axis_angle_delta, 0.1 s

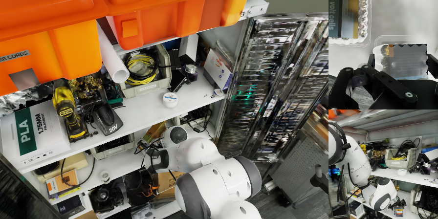R 740 -49 27, 49 -2 -87, 45 -85 27, 83. Camera 95 214 1150, 58 -24 -78, -37 -93 1

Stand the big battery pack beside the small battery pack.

position: 0.0 -0.1 0.3; rotation: -0.31 -0.93 -0.22 0.5; gripper: 4.3
